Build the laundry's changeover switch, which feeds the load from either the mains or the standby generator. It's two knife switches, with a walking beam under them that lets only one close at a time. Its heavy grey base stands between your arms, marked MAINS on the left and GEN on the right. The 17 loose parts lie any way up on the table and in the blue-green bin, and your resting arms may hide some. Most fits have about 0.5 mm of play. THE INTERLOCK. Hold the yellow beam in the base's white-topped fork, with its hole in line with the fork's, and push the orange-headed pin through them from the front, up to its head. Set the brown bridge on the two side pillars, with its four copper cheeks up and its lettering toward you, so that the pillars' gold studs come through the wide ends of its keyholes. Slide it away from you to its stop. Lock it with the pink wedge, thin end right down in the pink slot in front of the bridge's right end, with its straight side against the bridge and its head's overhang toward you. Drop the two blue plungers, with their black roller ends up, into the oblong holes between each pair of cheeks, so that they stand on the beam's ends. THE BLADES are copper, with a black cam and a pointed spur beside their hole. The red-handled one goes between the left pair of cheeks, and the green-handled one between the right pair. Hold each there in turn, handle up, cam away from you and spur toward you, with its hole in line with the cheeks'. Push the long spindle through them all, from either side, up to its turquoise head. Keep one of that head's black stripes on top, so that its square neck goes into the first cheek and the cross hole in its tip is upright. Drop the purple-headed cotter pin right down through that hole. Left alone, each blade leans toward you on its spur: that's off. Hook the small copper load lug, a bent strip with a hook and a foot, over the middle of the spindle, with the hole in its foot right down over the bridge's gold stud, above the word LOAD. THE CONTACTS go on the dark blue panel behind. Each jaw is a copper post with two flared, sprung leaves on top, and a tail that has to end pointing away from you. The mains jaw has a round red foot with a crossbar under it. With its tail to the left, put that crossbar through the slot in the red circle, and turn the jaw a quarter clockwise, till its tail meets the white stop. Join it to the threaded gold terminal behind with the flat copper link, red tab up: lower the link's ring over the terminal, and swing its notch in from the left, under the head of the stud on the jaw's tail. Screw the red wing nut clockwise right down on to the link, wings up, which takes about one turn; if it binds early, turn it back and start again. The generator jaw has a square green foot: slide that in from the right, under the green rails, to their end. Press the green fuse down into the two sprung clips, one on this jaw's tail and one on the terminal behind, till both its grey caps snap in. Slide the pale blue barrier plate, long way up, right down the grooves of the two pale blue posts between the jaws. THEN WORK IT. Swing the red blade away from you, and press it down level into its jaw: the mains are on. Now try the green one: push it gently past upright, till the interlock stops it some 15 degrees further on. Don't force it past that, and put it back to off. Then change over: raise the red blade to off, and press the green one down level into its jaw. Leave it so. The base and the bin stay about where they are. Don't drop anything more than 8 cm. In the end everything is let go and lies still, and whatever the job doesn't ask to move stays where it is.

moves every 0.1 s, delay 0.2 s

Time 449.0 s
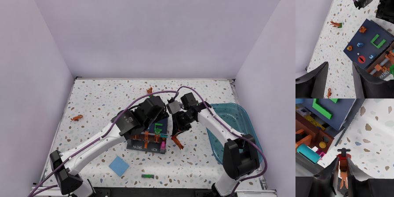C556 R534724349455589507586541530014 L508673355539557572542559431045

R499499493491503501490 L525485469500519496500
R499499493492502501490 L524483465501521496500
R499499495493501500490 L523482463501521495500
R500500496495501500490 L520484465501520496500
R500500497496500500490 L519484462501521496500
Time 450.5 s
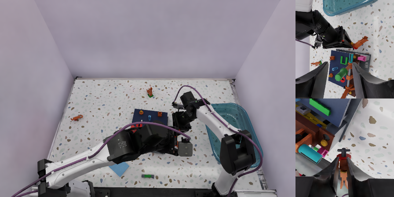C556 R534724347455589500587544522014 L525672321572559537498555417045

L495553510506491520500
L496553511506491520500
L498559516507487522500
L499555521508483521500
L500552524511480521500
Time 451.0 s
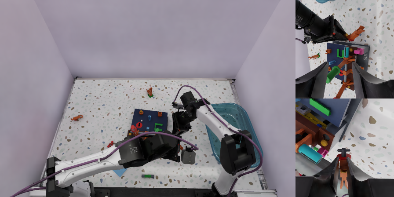C556 R534724347455589500587544522014 L525684322560567544493559419045

L501550524514479521500
L502542522517480520500
L502534519520481518500
L505529512522485519500
L507527505523488521500
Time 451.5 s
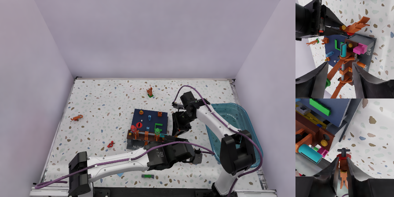C556 R534724347455589500587544522014 L528702328533571562493568427045

L509525497522493521500
L506523494519496520500
L502519493517498518500
L497512497513498514500
L497510498511498512500
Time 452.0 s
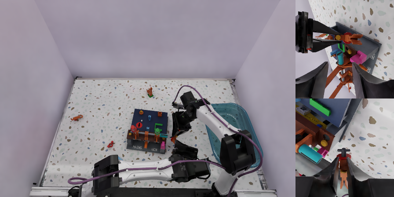C556 R534724347455589500587544522014 L535712326518561577483579441045

L496510499509499511500
L496511498508499511500
L496514497507500511500
L496513497506500511500
L496513497506500511500
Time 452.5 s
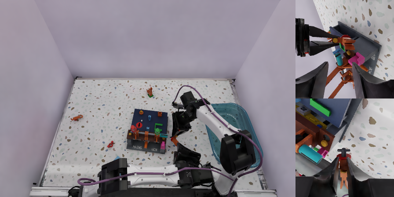C556 R534724347455589500587544522014 L537714325515557581479582446045

L497512497506500511500
L496511498506500511500
L494509499506499510500
L492507500505499509500
L491505501505499509500
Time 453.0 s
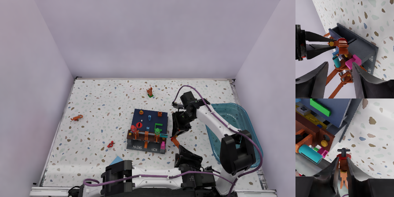C556 R534724347455589500587544522014 L539717323514556582476582448045

L491505501505499508500
L491505501505499508500
L492505501504499507500
L494505500503500506500
L496503500501500504500
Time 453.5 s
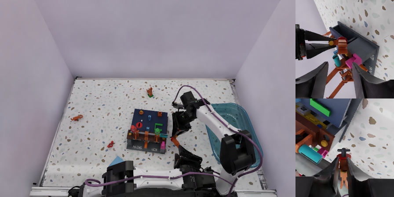C556 R534724347455589500587544522014 L538717323512554583473582450045

L497501500
L498501500
hold
hold
hold
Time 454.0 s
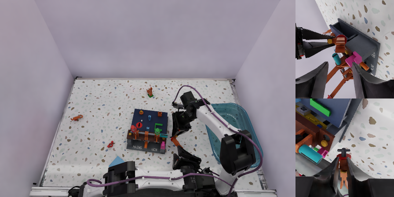C556 R534724347455589500587544522014 L537718323510553584470582451045

L499504504500499500500
L499506509
L500510515
L501514520
L502517525
L503516525
L505514520
L506512516
L506511513
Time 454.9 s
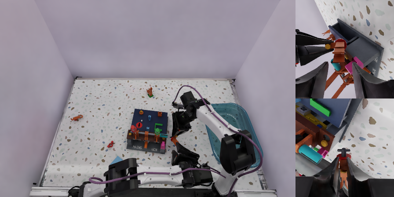C556 R534724347455589500587544522014 L536722330507552585470582452045

L505511512
L504510510
L504510510
L504511510
L503510509
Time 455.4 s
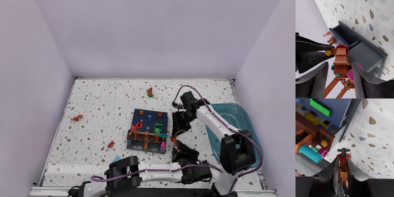C556 R534724347455589500587544522014 L537723333508551585470583453045

L503511509
L503511508
L503510507
L503509505
L502508504
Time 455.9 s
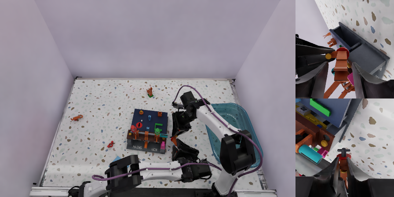C556 R534724347455589500587544522014 L537724335508551586470583453045

L503507504497500499500
L503508503497500499500
L502507503
L502502502
L503497501
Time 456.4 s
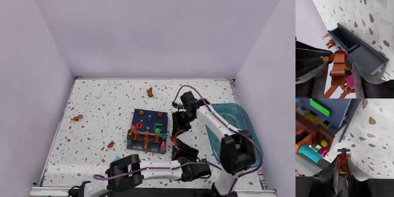C556 R534724347455589500587544522014 L537727336507553584469582451045

L503496500
L503495500
L502495500
L502495500
L502495501
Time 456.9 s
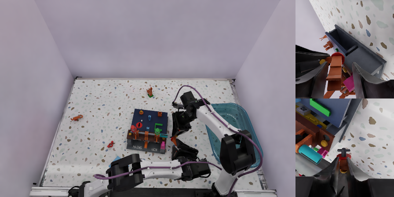C556 R534724347455589500587544522014 L537728336508554584470581451045

L501496500
L501497500
L500498500
hold
L500498500
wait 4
L499499500501500500460
L499499500501500500460
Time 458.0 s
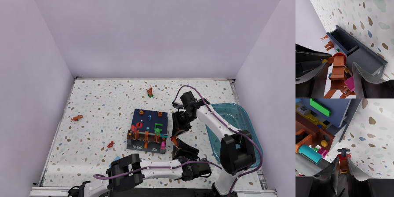C556 R534724347455589500587544522014 L538727336508554584470582451045

L499499500501500500466
L499500500500500500483
L499500499500500500483
L499500500500500500483
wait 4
R500500500500500500517
R500500500500500500517
R500500500500500500516
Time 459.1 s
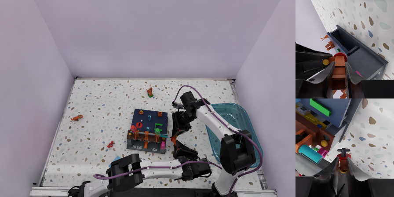C556 R534724347455589500587544522014 L538727336508553584470582451018

hold
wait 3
R504493500
R508486500
R511479499
R514475498
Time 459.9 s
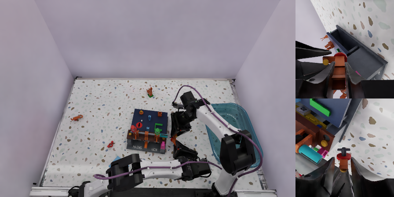C556 R534723348455589500587544522030 L538727336508553584470582451018

R511480494
R507486492
R504490491
R502491493
R502491494
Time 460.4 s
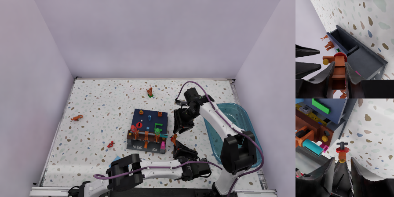C556 R537719349456590500588543521030 L538727336508553584470582451018

R501491495
R501492496
R501493498
R500497499
hold
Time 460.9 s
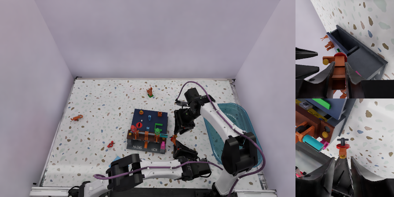C556 R537717347455590500587543522030 L538727336508553584470582451018

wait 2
R503501502503501498500
R507501504507501495500
R511497504513501492500
R514494504519502489500
R517494502521502487500
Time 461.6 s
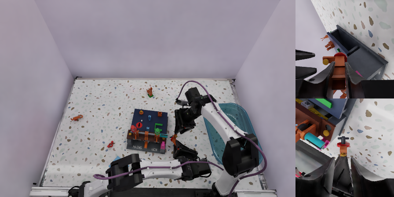C556 R538715348457590504588541524030 L538727336509553584470582451018

R517494503523502485500
R515495504523503485500
R516497505523504485500
R518497507523506485500
R519496509524507486500
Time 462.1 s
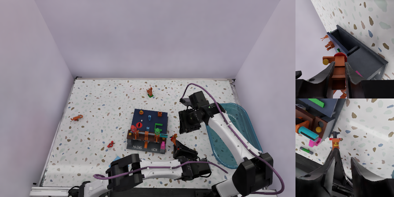C556 R544709345469591528592522532030 L538727336509553584470582451018

R516495506523507489500
R513493503522506491500
R507496505516505494500 L500498500499499497490
R503500508510505496500 L501495501498499494490
R501505511506505497500 L502497500495499491490
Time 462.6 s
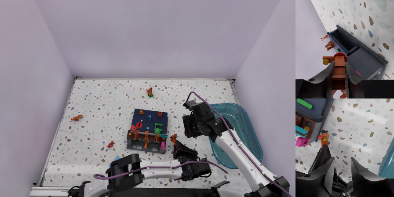C556 R550705342479584550594504533030 L538727336509553584470582451018

R501510510503504497500 L503499500491500488490
R500510508502503498500 L505515493485501488490
R499510508502503498500 L506531486480502490490
R498508507501503499500 L507531486483502493490
R498506505 L507523481482499489490
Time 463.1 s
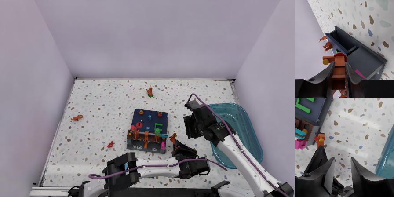C556 R550705344481582554595501531030 L537727336513560579476579444018

R499503504 L506512479481495485490
L504504474478492482490
L503495470477490480490
L500491466475489480490
L499490462474489481490
